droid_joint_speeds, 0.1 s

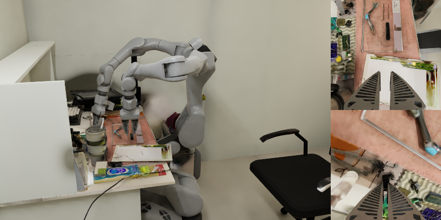R joints 19 -24 -134 -74 -59 41 4, 359 -115 13, 24 16 -96, -56 83 0, 9. L joints -34 73 127 -137 -45 53 -44, 119 172 116, 1 -26 -97, -100 -6 0, 27. Base. Camera 56 1697 805, -8 -94 -34, -100 9 0

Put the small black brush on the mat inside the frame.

[0.14, -0.05, 0.00, -0.11, 0.01, 0.08, 0.02, 1.00, 0.00, 0.00, 0.00, 0.00, 0.00, 0.00, 0.00, 0.77, 0.000, 0.000, 0.00]
